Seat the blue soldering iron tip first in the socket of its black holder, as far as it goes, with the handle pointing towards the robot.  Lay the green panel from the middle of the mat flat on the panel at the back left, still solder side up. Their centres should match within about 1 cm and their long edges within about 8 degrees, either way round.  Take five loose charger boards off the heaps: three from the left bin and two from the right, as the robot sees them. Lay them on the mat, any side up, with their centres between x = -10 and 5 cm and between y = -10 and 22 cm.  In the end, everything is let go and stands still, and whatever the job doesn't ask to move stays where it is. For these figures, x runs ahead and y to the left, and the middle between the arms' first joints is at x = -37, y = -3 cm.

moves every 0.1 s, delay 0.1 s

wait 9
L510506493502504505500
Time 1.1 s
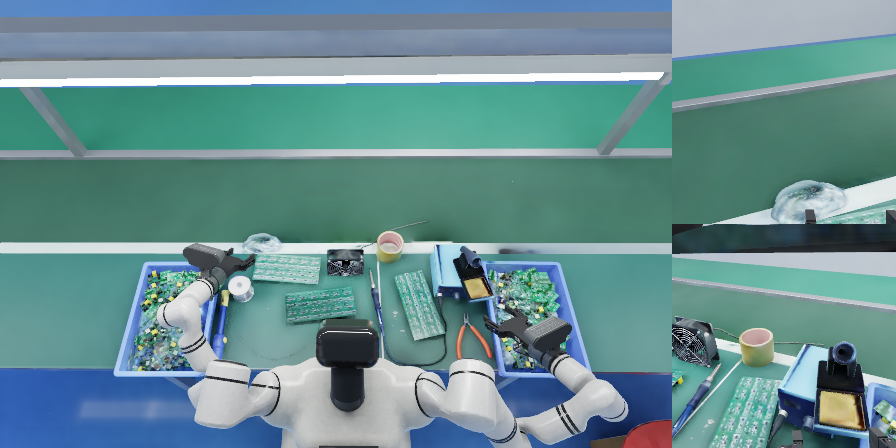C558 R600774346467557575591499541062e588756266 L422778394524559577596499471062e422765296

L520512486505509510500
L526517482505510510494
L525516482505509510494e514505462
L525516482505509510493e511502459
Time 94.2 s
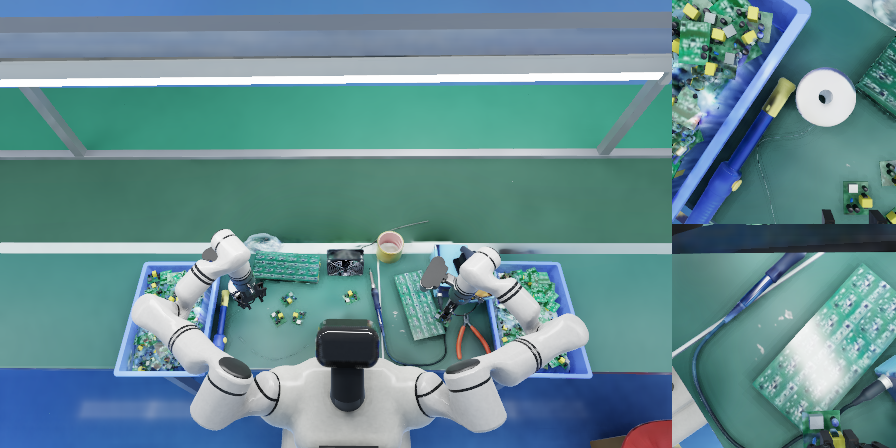C558 R571797353496600501555501584013e608724315 L432789359499600500582501557033e397725327

R487502503500504499490
R486502504500505500490
R485502503500504500490
R486502503501505500490
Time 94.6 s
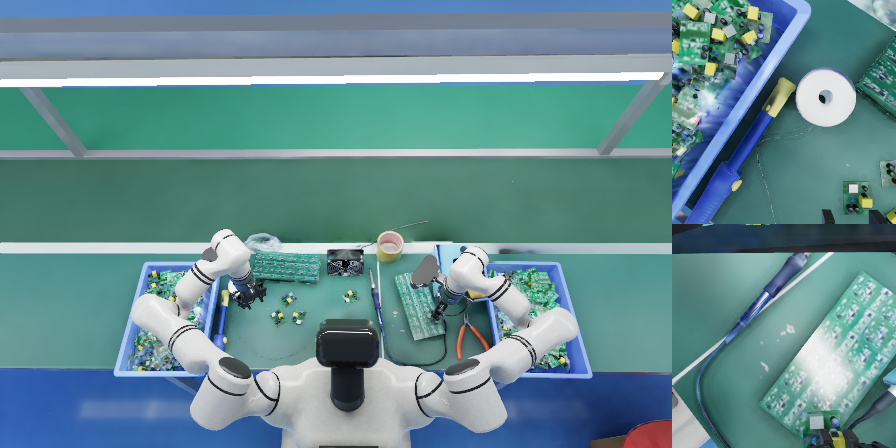C558 R565799354497600501561501579013e605726318 L432789359499600500582501557033e397725327

R487502503501504500490
R487503503500504499490e489509509
R486502503500505499490e487509510
R484502503500505500490
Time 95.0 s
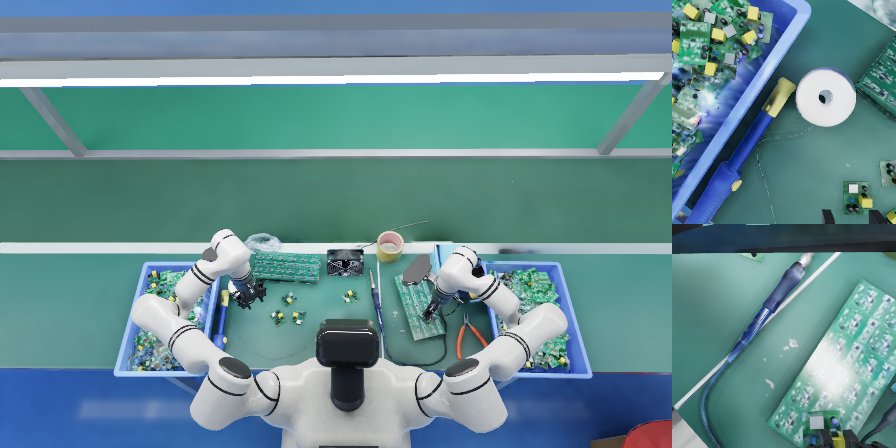C558 R560800355497600501567501574013e602729322 L432789359499600500582501557033e397725327

R485503503500505500490
R487503503500504500490
R487502503500504500490
R486502503501505499490
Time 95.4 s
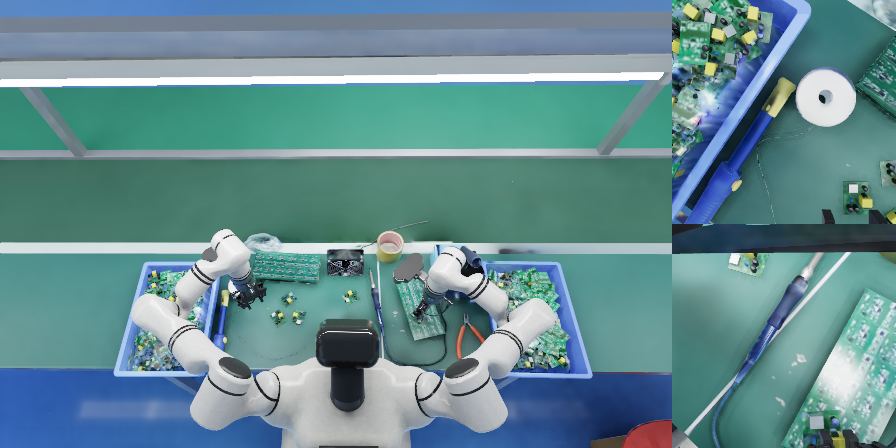C558 R554801355497600501572502569013e597732325 L432789359499600500582501557033e397725327

R486502503501505499490
R485502503500504500490
R487502503500504500490
R487502503500505500490
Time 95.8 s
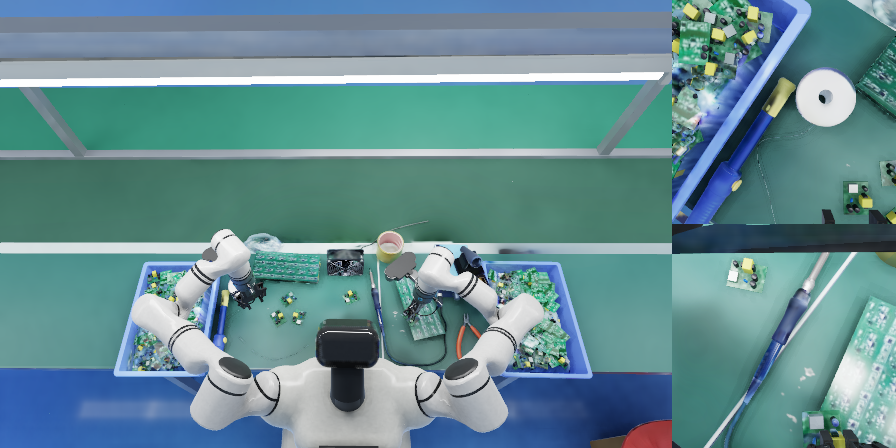C558 R549803356498600501578501563013e593733328 L432789359499600500582501557033e397725327

R486503503500505499490
R485503503500505499490
R485502503500505500490
R487502503501504500490
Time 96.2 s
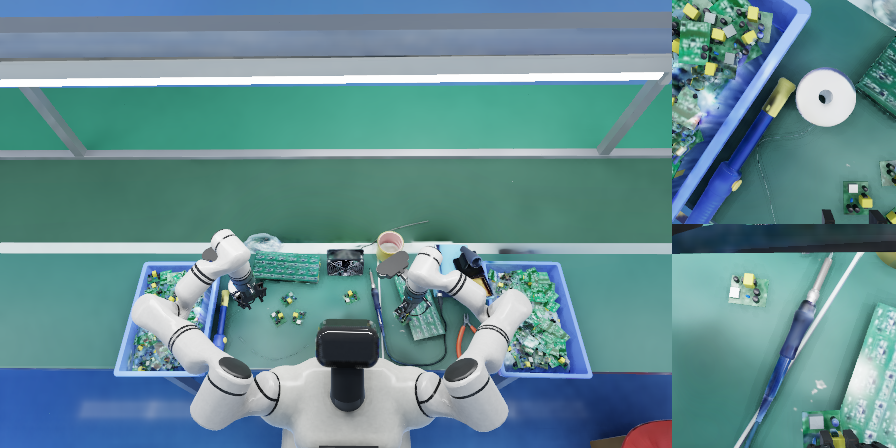C558 R543804356498600501583501556014e588735331 L432789359499600500582501557033e397725327

R487502502501504499490
R486503502500505499490
R485503503500505500490
R485502503500505500490e489498507
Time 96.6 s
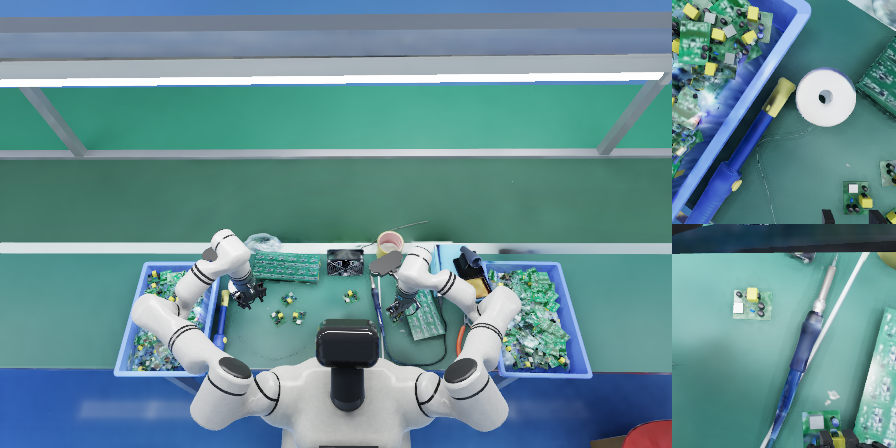C558 R538806357499600501587501550014e583736333 L432789359499600500582501557033e397725327

R487502503500504500490e490497507
R486502503501504500490
R486502503500505500490
R485502503500505500490
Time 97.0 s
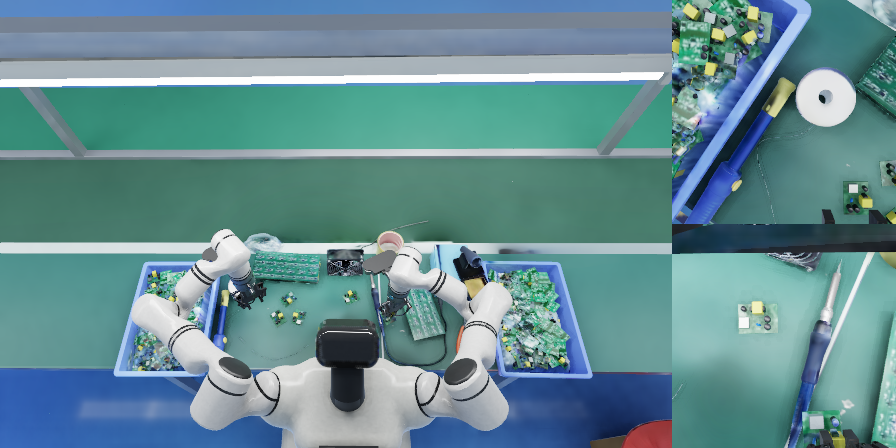C558 R533807357499600500590501543014e579737335 L432789359499600500582501557033e397725327

R485502503501505500490
R485502502501504500490
R486502503500505499490
R485503504500505499490
